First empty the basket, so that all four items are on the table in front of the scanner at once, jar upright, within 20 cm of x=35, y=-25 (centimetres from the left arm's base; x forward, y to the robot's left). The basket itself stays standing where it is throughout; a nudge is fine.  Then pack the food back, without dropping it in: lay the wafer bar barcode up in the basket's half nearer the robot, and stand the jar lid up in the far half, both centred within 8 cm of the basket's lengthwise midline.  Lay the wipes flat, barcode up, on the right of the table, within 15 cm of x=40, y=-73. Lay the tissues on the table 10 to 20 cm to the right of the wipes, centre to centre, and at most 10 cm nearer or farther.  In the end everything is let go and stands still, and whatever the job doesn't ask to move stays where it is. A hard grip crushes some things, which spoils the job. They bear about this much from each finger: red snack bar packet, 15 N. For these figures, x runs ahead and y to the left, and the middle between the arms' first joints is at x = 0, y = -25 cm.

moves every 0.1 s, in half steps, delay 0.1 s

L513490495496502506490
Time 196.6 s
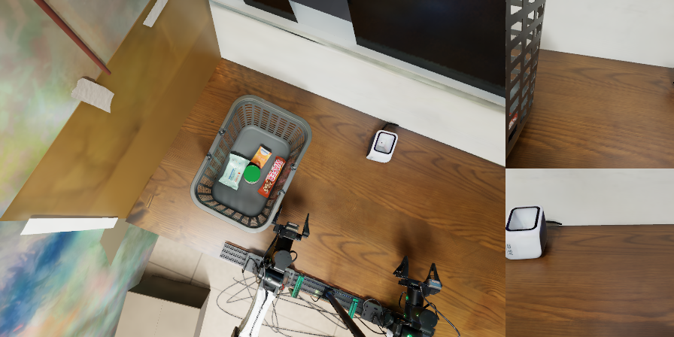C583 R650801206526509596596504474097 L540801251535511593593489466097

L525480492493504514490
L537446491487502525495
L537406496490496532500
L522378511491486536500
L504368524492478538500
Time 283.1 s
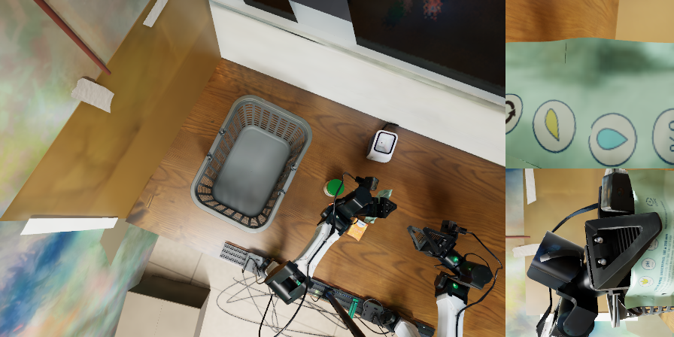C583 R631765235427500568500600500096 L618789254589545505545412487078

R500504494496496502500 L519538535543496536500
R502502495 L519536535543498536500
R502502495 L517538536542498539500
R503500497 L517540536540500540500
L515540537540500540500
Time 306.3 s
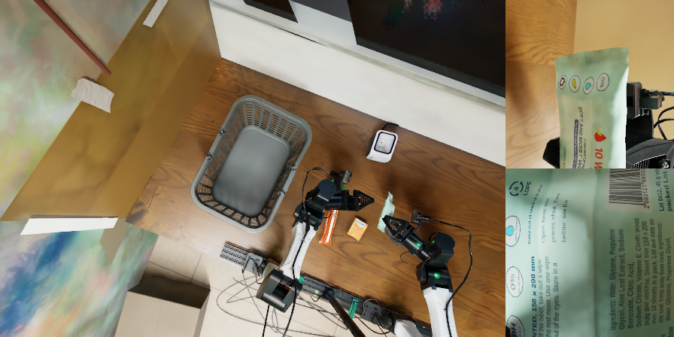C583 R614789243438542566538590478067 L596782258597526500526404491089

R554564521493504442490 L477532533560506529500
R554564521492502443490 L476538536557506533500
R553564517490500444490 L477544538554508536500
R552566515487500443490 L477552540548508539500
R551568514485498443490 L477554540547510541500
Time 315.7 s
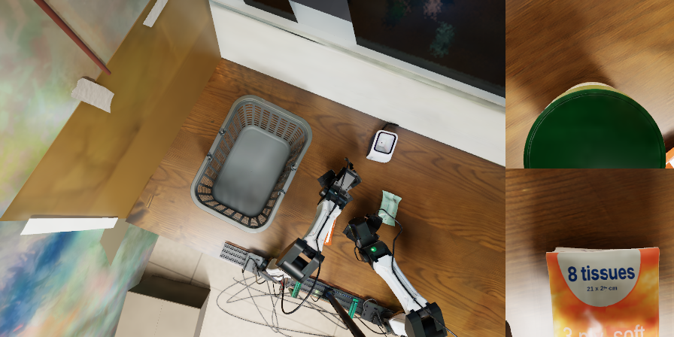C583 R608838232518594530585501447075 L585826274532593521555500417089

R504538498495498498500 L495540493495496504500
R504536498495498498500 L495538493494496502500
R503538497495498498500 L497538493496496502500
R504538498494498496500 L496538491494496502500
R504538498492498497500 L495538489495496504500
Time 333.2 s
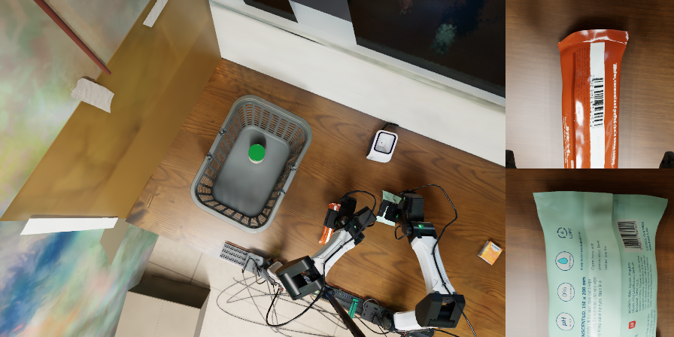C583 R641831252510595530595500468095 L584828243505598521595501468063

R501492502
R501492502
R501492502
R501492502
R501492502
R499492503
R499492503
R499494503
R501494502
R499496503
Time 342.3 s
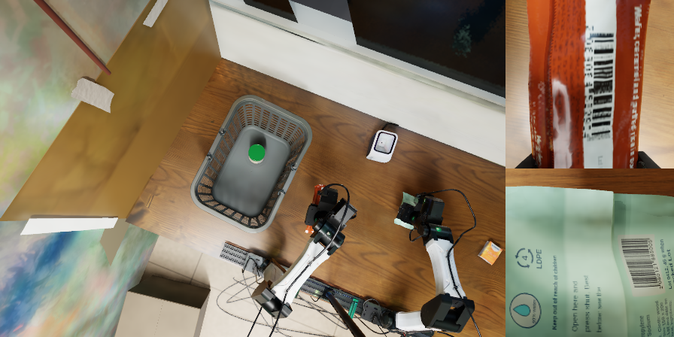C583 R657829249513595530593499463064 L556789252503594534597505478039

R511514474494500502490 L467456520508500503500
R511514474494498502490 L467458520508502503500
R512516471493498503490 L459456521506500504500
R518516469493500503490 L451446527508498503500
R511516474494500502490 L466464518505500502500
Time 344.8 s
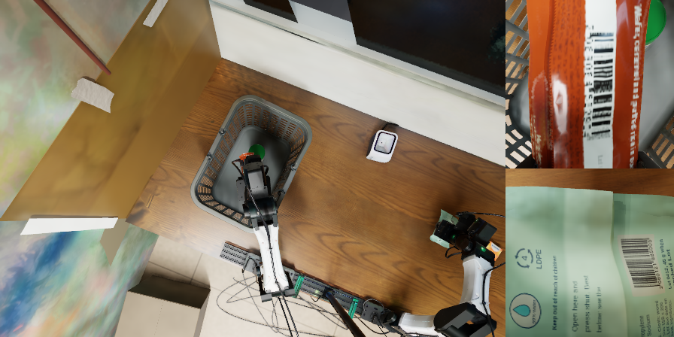C583 R691828231515595527589499454064 L498774277486591539599510514039

R530518479 L488608507481478484500
R531520481501498502490 L491610504482478483500
R534520482501500502490 L493612503482476483500
R533524484 L495614498482476483500
R532526483 L498614496483476485500
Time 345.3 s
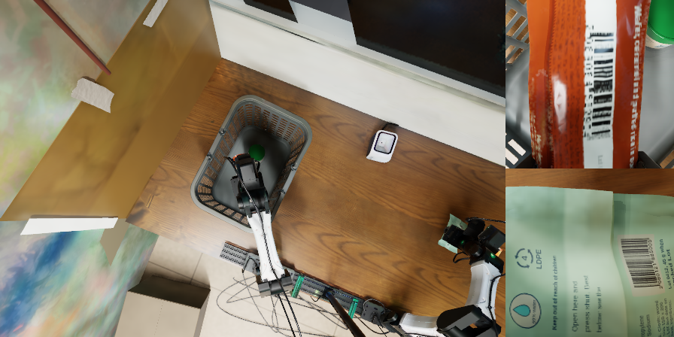C583 R699828226516595528588499452064 L494790279486594532596506527039

R534530484500500504490 L500614494483476485500
R535532486 L501614493483476485500
R533536486502500504490 L500614489483476485500
R534540488 L501614487486476486500
R528548489 L503614486487478488500
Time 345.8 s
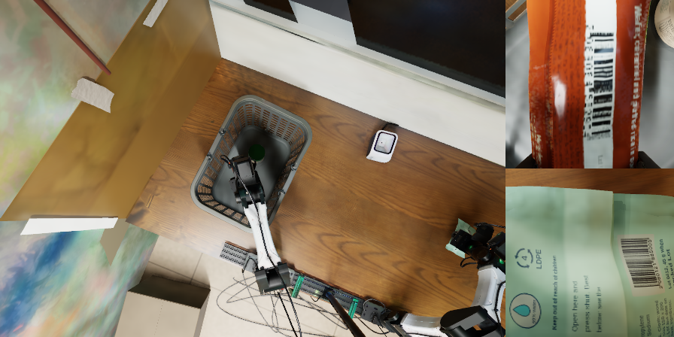C583 R707829222519594530587498450064 L492807279486595527592502539039

R521560489498498505490 L504614483485480489500
R512566493498498505490 L505616481485480489500
R500572494497498508490 L505614481485482491500
R489568489496498510490 L506588478485486491500
R481574484493498514490 L506580478486490493500
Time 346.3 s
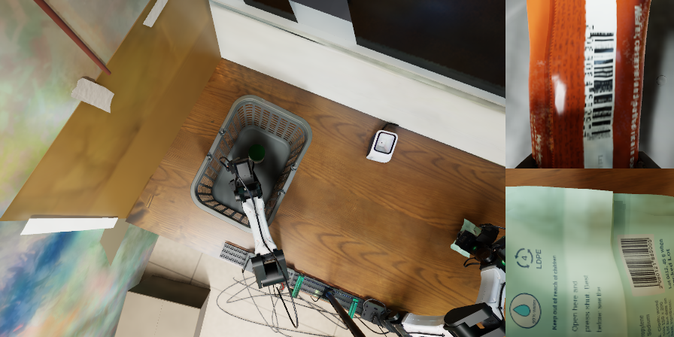C583 R713833223522592532587497450064 L492823279487597523588501547039

R479572485493498514490 L506574482491492493500
R479572487494498511490 L507578480489494494500
R479568485494500511490 L509574475487494495500
R479564485493500514490 L510566477487496495500
R479560485493500514490 L508560477489496494500
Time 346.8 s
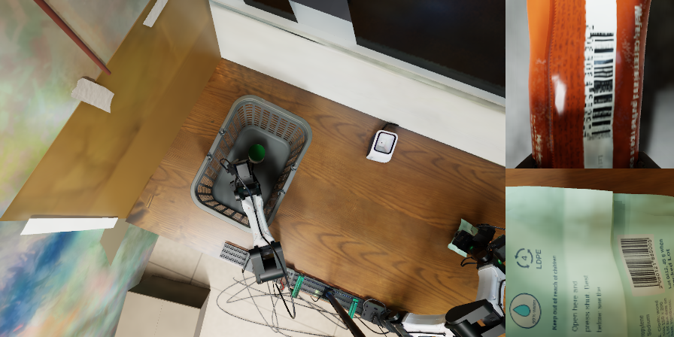C583 R713837222521592532587497450064 L491830279487597523587500549039

R479558487494498511490 L509556479490496496500
R479556487494498511490 L508556477489496494500
R479558485494500511490 L510556477489496494500
R477560486494500511490 L510556477489498494500
R476558484493500514490 L510552477489498494500
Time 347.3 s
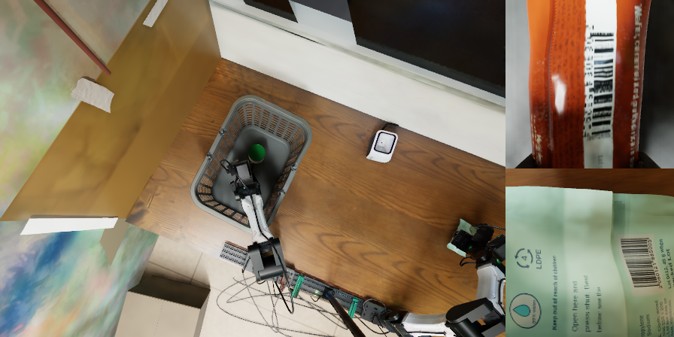C583 R713839223522592532587497450064 L491834279487597523587500550039

R476554484493498514490 L510546477489498494500
R479552485494498511490 L510542477490498496500
R479548485494500511490 L510538477490498496500
R479548485494500511490 L510538477490498496500
R481540486494500511490 L511536478490498496500
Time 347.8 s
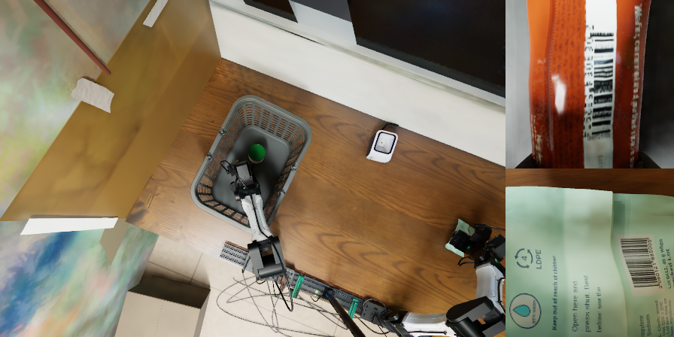C583 R712843221519593531587499451064 L491835279487597523587500550039

R489524494496500506490 L510536477490498496500
R497508497 L508530482490498496500
L507518491494498496500
L504508498
L504502498
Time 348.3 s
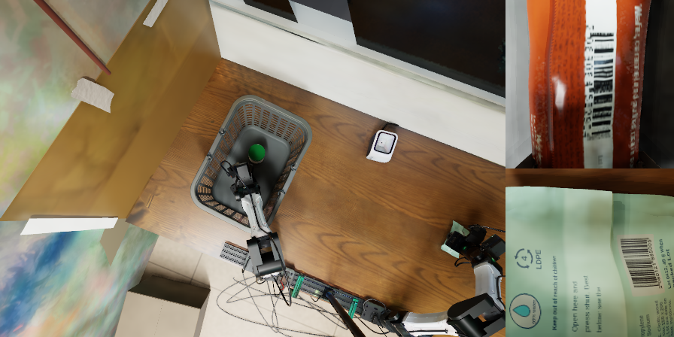C583 R710846220516594529587500451064 L492839276488598518586501551039

L504502498
hold
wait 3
R500500500500500500525 L502500499500500500525
R500500500500500500525 L502500499500500500525
R500500500500500500515 L502500499500500500513
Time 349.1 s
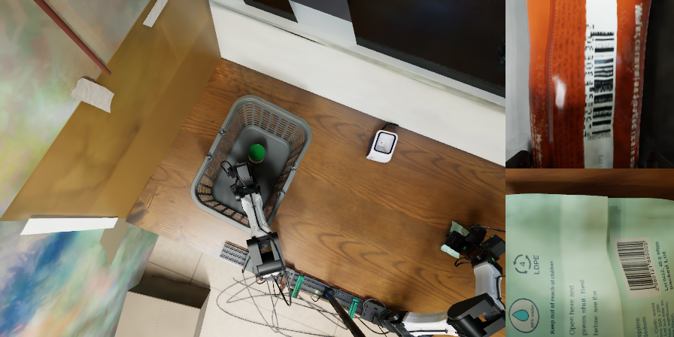C583 R710846220516594529587500451087 L492840276488598518586501551062

hold
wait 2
R500482500 L501476502
R500466500 L501450502
R502434504 L499406509
R511398511505500496500 L496362528515502505500
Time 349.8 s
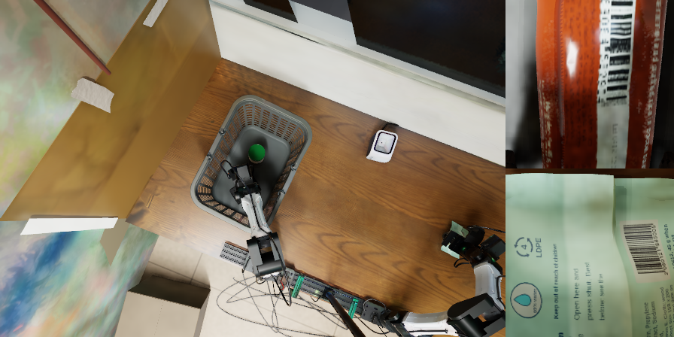C583 R707846218511596525587502450088 L493838271491599509586503551062

R527366513513498488500 L499332546527510508500
R537352511519496483500 L505328548532516509500
R539356490519492483500 L513334542532524509500
R539364475520488485500 L522338538532530510500
R538368467522486485500 L527338539535534512500
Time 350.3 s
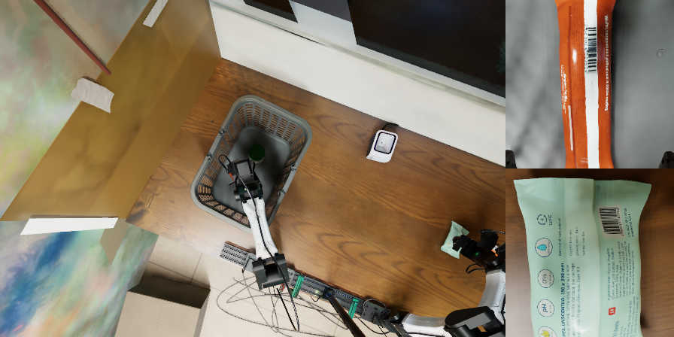C583 R711828214512595528587504451088 L494810277488597521589500546062

R538368465523482482500 L530336537538536513500
R535366464525480481500 L531336533538538513500
R534366462526478479500 L534336529538538513500
R529376466524480479500 L532344526538536513500
R525384470523480477500 L533354521538536513500
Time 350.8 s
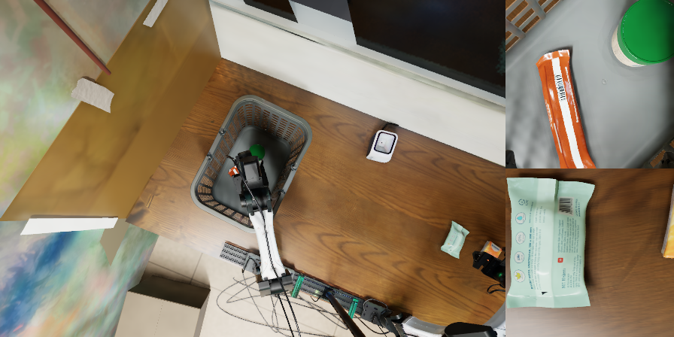C583 R718810203514591539590506456088 L499782284489590543596499527062

R513412490518482482500 L523398510525526509500
R505434502513486484500 L516434502518518506500
R500450511508490488500 L512460497510512504500
R499454509506494489500 L510466498510508503500
R501454508506496489500 L510466498510506503500
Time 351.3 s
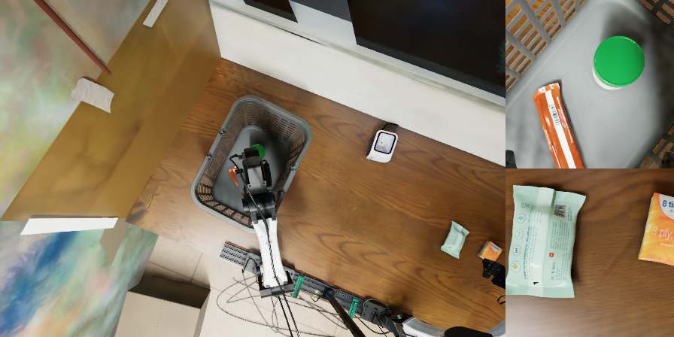C583 R719804200514588544592505461088 L500774285491586550598500519062

R504454509506496489500 L510466498510506503500
R503460507507496491500 L507468497510506503500
R500474506504498494500 L503476497507504501500
R499492503 L502486499
hold
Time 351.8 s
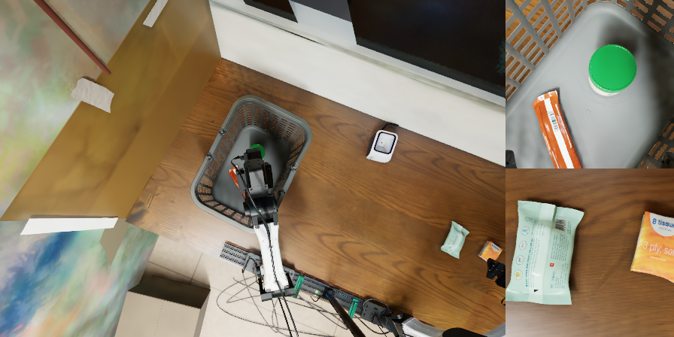C583 R720798201518586548593501463088 L502769285492584554599500516062

hold
L500504500
L498504501
L500504500
L500504500
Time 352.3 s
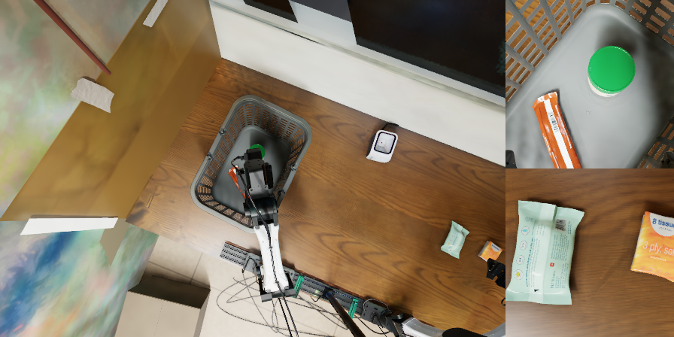C583 R720798201518586548593501463088 L502769285492584554599500516062

L498504501
L498504501
L500504500
L500504500
L498504501
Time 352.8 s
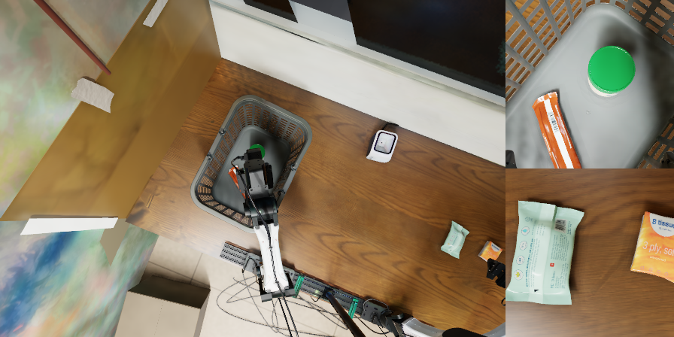C583 R720798201518586548593501463088 L502769285492584554599500516062

L498504501
L500504500
L500504500
L498504501
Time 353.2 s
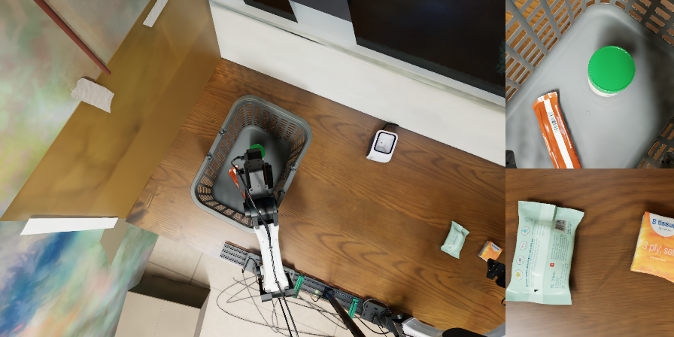C583 R720798201518586548593501463088 L502769285492584554599500516062

L500504500
L500504500
hold
L500504500
done
